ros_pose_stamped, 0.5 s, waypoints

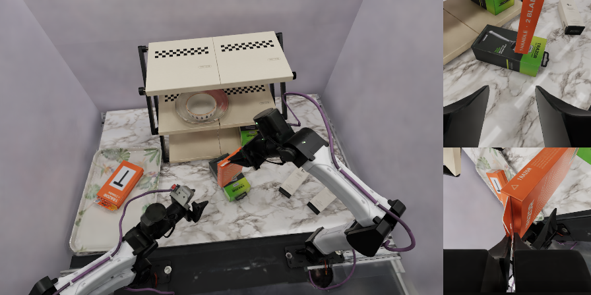R 252 -44 302, 42 52 -75, -61 -44 -65, 2. L 206 82 144, 67 -73 -17, -73 -68 2, 60. Camera -140 20 962, 55 -4 -83, -10 -99 -2
right_pose: {position: {x: 0.2524, y: -0.0444, z: 0.3019}, orientation: {x: -0.845, y: 0.398, z: -0.085, w: 0.346}}
right_gripper: {position: 0.0019}
left_pose: {position: {x: 0.2059, y: 0.0821, z: 0.1443}, orientation: {x: 0.703, y: -0.298, z: 0.588, w: 0.267}}
left_gripper: {position: 0.0603}

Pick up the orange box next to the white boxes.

right_pose: {position: {x: 0.2525, y: -0.0444, z: 0.3020}, orientation: {x: -0.845, y: 0.398, z: -0.085, w: 0.347}}
right_gripper: {position: 0.0000}
left_pose: {position: {x: 0.2015, y: 0.0597, z: 0.1814}, orientation: {x: 0.648, y: -0.322, z: 0.618, w: 0.309}}
left_gripper: {position: 0.0611}
